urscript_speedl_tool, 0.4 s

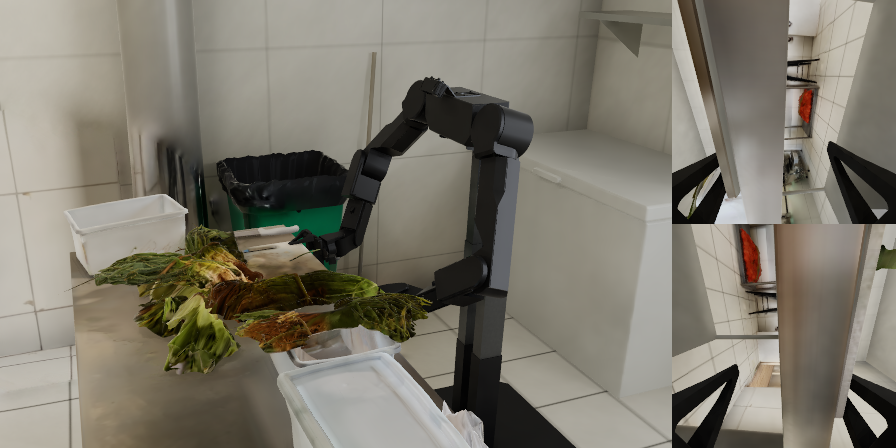R -135 874 2075, -86 9 -50, -9 -100 -2, 100. L 21 875 1705, -96 11 -27, 9 99 7, 100. Camera 833, 0 34 94, 100 0 0

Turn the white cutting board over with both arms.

speedl(in_tool([0.016, -0.011, -0.063, 0.00, 0.00, 0.01]), a=5) # right
rq_move(2) # right
speedl(in_tool([0.006, 0.006, -0.046, 0.00, 0.01, -0.02]), a=5) # left
rq_move(0) # left
